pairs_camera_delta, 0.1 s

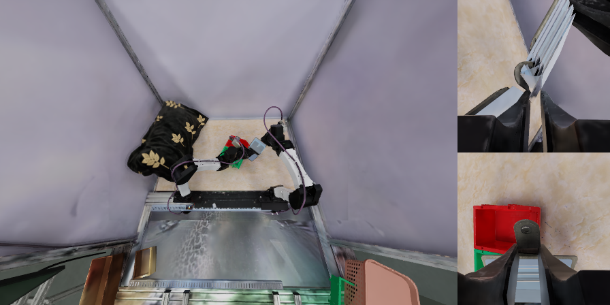R 239 -94 872, 0 -37 93, 82 53 22, 20. L 165 -4 882, 80 -45 40, 37 -14 -92, 10. Camera 972, -4 -49 -87

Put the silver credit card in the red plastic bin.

R: rotation rx=+0.0 ry=+0.0 rz=+0.2 grip=-4 | L: grip=-10
